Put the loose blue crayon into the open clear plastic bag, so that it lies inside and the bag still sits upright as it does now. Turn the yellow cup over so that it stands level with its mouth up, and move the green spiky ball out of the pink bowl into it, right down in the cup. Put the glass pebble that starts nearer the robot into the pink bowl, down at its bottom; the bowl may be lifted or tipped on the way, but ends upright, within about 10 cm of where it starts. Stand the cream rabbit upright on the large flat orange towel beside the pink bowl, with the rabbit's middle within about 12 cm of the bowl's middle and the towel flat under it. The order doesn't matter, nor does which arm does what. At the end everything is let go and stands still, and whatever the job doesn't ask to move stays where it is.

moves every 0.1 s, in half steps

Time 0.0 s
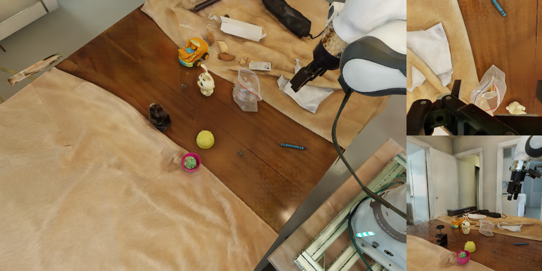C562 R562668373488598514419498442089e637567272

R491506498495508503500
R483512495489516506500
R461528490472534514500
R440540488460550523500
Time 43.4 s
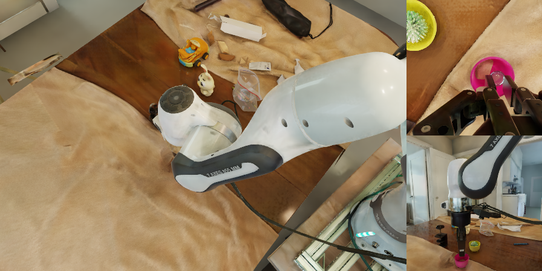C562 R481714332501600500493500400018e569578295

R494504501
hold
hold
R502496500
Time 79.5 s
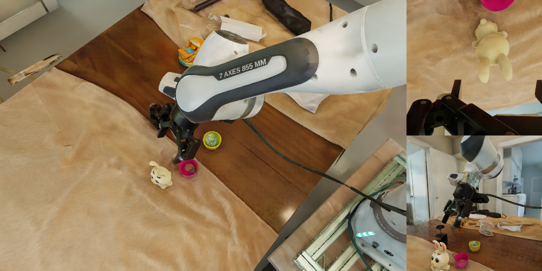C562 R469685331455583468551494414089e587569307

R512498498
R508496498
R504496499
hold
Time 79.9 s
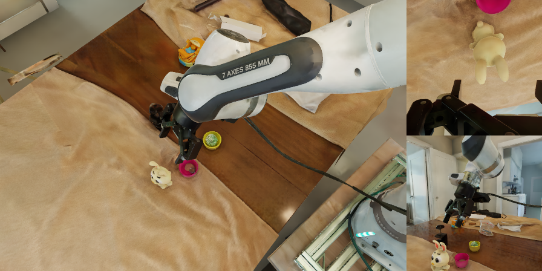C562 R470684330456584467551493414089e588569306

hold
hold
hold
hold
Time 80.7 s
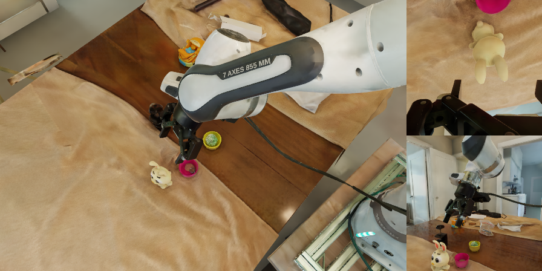C562 R470684330456584467551493414089e588569306

hold
hold
hold
hold
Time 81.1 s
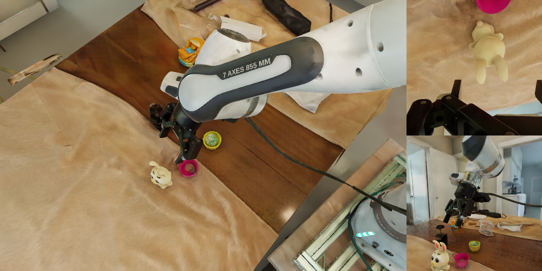C562 R470684330456584467551493414089e588569306

done
